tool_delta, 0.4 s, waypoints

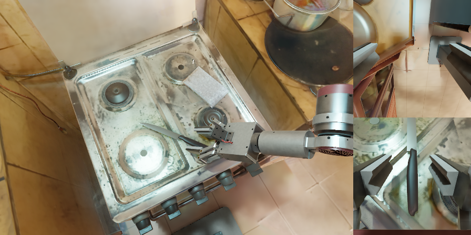R 51 630 187, -60 76 25, 39 0 92, 49. L -353 551 -120, 1 100 0, 89 -1 46, 83. Camera 680, 0 93 38, 100 0 0

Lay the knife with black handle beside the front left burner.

R496501498501501499501 L500500500500500500500
